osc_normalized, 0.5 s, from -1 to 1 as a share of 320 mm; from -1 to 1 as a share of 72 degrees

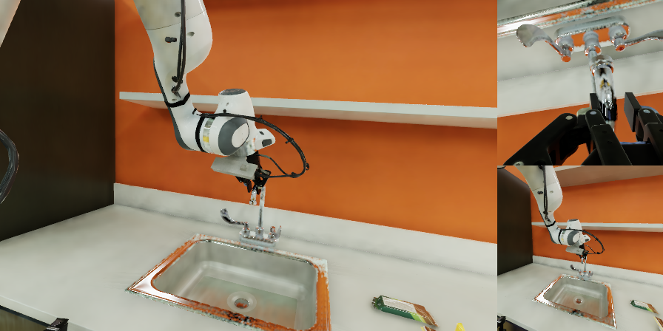R 685 -161 327, 54 -9 -84, 20 98 3, 29. Camera -88 -352 521, 95 27 -14, 28 -96 7

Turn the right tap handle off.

[0.000, 0.000, 0.001, 0.000, 0.000, 0.000, 0.34]
